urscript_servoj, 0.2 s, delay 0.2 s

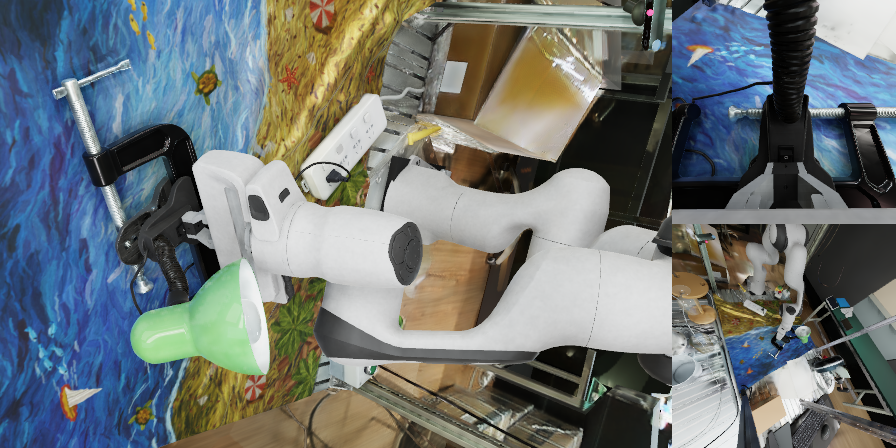R joints -1 32 7 -128 23 173 -3, 572 49 68, 22 13 -97, 51 -86 0, 0. Camera 1075 -91 645, -80 14 -58, -59 -20 78
servoj([-0.0122, 0.5562, 0.1237, -2.2392, 0.3944, 3.0191, -0.0501])
rq_move(255)

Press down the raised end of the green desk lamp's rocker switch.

servoj([-0.0112, 0.4230, 0.1072, -2.3110, 0.3894, 2.9552, -0.0418])
rq_move(121)
